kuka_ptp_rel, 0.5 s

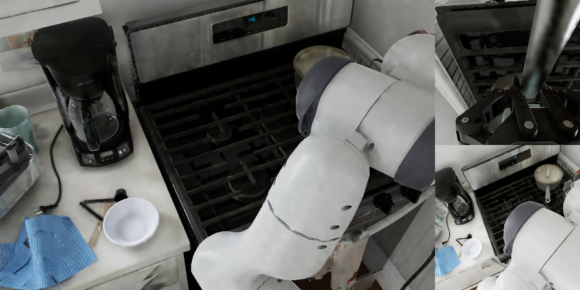R joints -60 22 2 -107 30 136 -85, 415 -530 130, 39 6 -92, -13 99 1, 23. Camera -243 115 969, 64 -14 -76, -22 -98 -1

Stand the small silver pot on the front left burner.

PTP_REL {A1 0.07, A2 -0.48, A3 -0.13, A4 -0.05, A5 -0.12, A6 -0.41, A7 0.22}
GRIP(0.0)
